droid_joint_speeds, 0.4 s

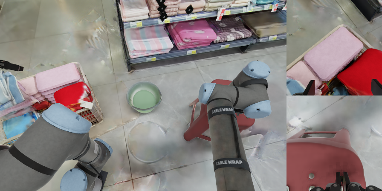R joints -84 -94 -97 -79 90 -173, 528 -325 439, 0 -1 -100, 2 100 -1, 8. L joints -14 -88 -86 -89 62 74, 373 678 604, 48 0 -88, 0 -100 0, 87. Camera 87 -38 1171, 47 14 -87, 28 -96 0

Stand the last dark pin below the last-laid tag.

[0.00, 0.00, -0.01, 0.02, 0.00, 0.00, 1.00, 0.00, 0.00, 0.00, 0.00, 0.00, 0.00, 0.01]
